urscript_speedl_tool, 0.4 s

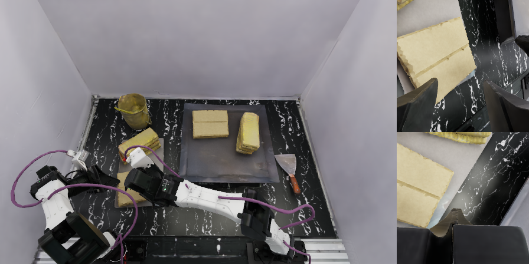R -143 821 336, -29 59 75, 78 -30 55, 0. L -305 838 308, 62 47 63, 70 -68 -19, 57. Camera 985, 2 85 53, 100 -3 0

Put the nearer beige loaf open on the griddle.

speedl(in_tool([-0.077, -0.035, 0.073, 0.00, 0.02, -0.03]), a=5) # right
rq_move(255) # right
speedl(in_tool([-0.035, -0.050, 0.009, 0.07, 0.16, -0.31]), a=5) # left
rq_move(92) # left
